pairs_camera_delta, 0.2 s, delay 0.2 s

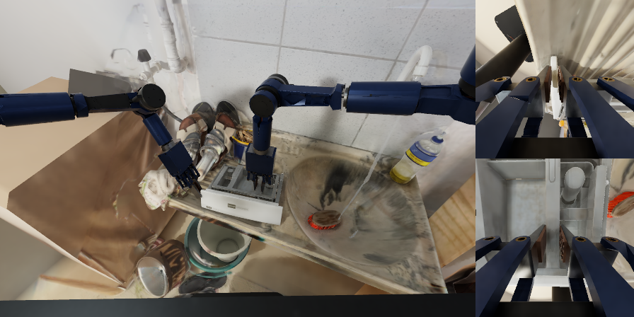R 75 97 711, 5 67 74, 95 18 -23, 16. L -134 116 705, 44 83 35, 28 -49 83, 9. Base. Camera 619, 0 -71 -71

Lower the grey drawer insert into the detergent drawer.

R: position x=+0 y=+0 z=+0 grip=+20 | L: position x=+0 y=+0 z=+0 grip=+31 | base forward=+0 left=+0 turn_left=+0.0
